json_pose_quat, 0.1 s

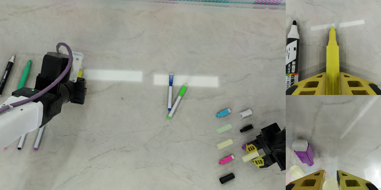R 265 -281 28, -16 39 -91, -90 -44 -4, 13. L 451 207 18, 55 -5 -83, -14 -99 -3, 14. Camera 149 3 755, 35 1 -94, 4 -100 0
{"right": {"position": [0.265, -0.281, 0.028], "rotation": [0.130, -0.831, 0.513, 0.174], "gripper": 0.013}, "left": {"position": [0.451, 0.207, 0.018], "rotation": [0.004, 0.955, -0.071, 0.289], "gripper": 0.014}}

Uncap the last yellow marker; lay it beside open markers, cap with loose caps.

{"right": {"position": [0.254, -0.286, 0.017], "rotation": [0.113, -0.826, 0.520, 0.186], "gripper": 0.000}, "left": {"position": [0.457, 0.202, 0.015], "rotation": [0.020, 0.948, -0.066, 0.312], "gripper": 0.000}}
